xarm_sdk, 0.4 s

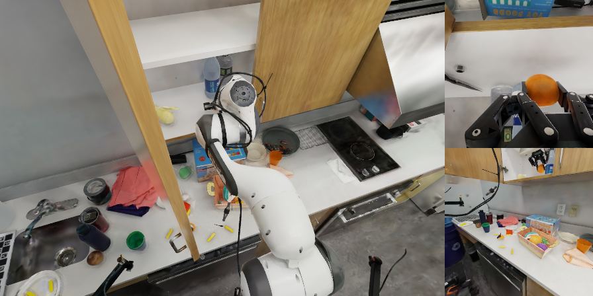R 793 76 572, 71 11 -69, -14 99 1, 45. Camera 91 159 1174, 62 -9 -78, -15 -99 0
arm.set_servo_cartesian([793.4, 75.9, 572.3, 179.5, 46.1, -172.1])
arm.set_gripper_position(439)

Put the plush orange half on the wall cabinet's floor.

arm.set_servo_cartesian([816.3, 78.7, 542.2, 180.1, 45.6, -172.2])
arm.set_gripper_position(44)
